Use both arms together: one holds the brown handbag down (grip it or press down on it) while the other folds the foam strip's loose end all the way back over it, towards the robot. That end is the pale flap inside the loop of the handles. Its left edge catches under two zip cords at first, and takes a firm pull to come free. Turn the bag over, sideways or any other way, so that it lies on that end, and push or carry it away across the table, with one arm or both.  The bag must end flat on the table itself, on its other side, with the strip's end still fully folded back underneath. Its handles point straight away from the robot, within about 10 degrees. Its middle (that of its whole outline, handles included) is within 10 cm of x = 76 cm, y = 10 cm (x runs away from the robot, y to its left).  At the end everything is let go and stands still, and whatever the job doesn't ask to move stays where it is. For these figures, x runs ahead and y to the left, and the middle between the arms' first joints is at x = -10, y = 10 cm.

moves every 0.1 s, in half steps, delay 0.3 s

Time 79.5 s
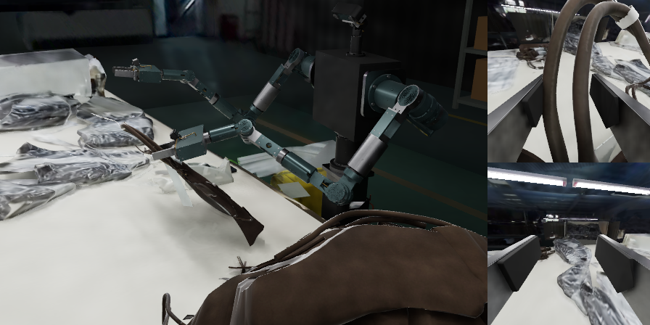C520 R376598764407487467466500594060e505665811 L430641647404529498497494600045e568659614

L504530501504500493490
L503530503504500493490
L503530503504500493490
L504530501504502493490
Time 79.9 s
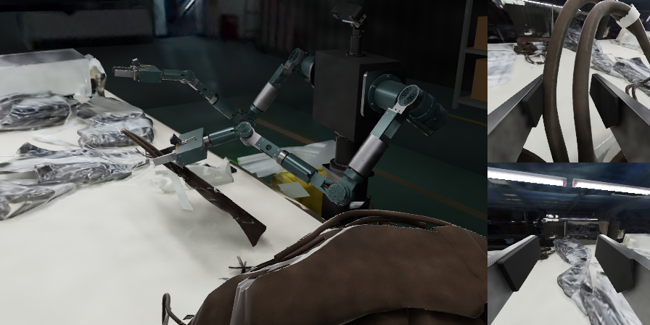C520 R376598764407487467466500594060e505665811 L431645646405532499496490599045e569659613

L503524500
L503522500501500496490
L504528501502500494490
L504532501502500494490
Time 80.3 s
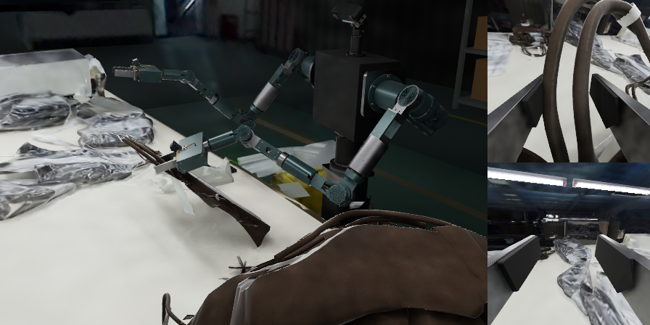C520 R376598764407487467466500594060e505665811 L432651647407537501496486599045e570660613

L504532501502502494490
L503530503504502493490e502498491
L504532501504500493490
L504530501502500494490
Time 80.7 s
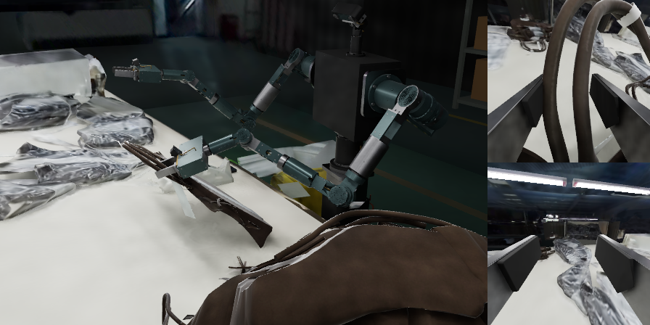C520 R376598764407487467466500594060e505665811 L432656647408540502495483598045e571661614

L504524501
L503524500502500494490
L502530501502500491490
L500530500502502491490
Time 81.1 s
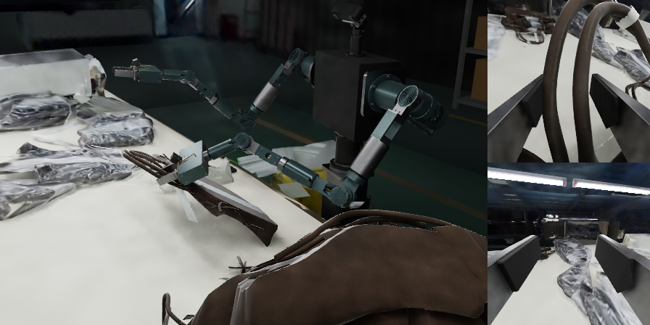C520 R376598764407487467466500594060e505665811 L433662648410544504494480598045e571662613

L501530498504502493490
L501530498502500494490
L503530500502500494490
L503530500504500493490
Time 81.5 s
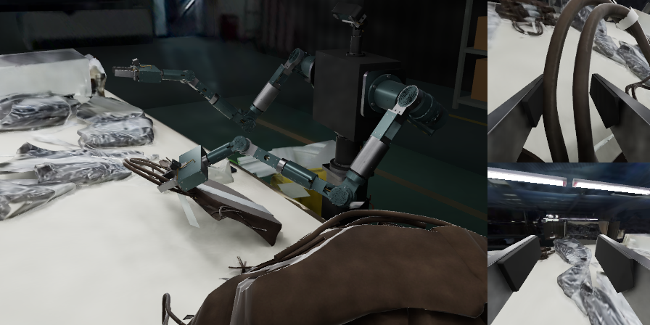C520 R376598764407487467466500594060e505665811 L433668648413549505494478597045e571662613

L502524501502500494490
L493520496501500496490
L485520493502500494490
L482520493501500493490
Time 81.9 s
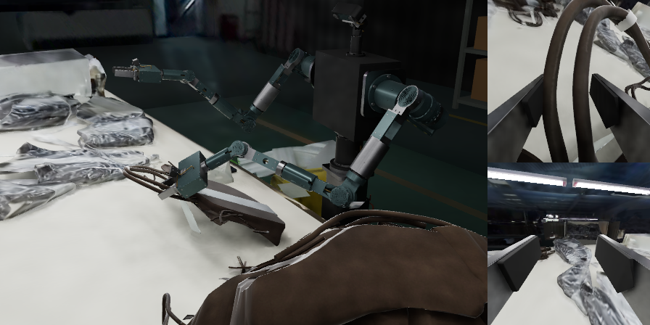C520 R376598764407487467466500594060e505665811 L433674647415553506492477597045e571662613

L481520492501500493490
L481520492
L482518493501500496490
L485520493501500493490e483476496
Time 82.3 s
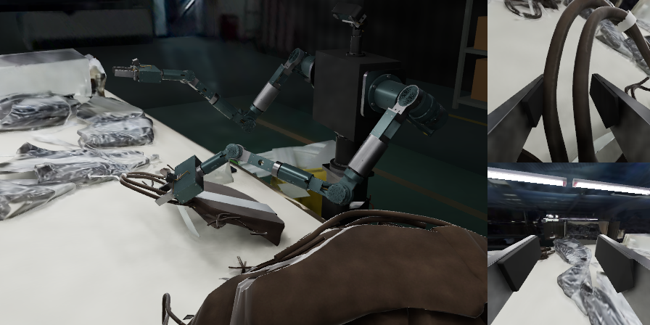C520 R376598764407487467466500594060e505665811 L430679647418557507492476597045e569660614

L481514492e481474495
L476512491500500497490
L476510491501500496490
L476508491
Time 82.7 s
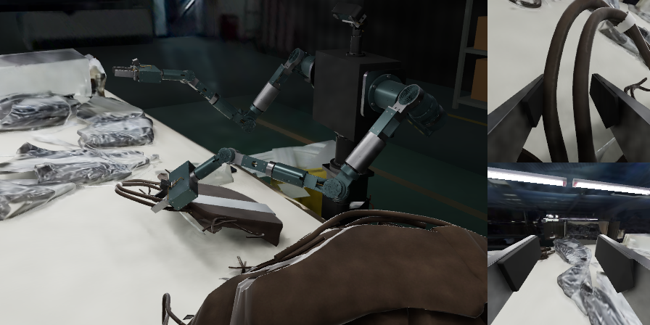C520 R376598764407487467466500594060e505665811 L427685646421561508490475596045e565656615

L475510490500498497490
L476512491501498496490
L476508491e477464499
L482506493503500497490e481468495
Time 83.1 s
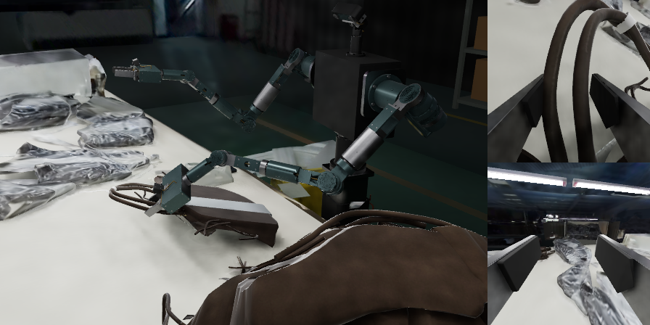C520 R376598764407487467466500594060e505665811 L422688644422563508490475596045e561651616

L488514493502498494490
L489522494502498494490
L490524500505500494490
L490524500505500494490
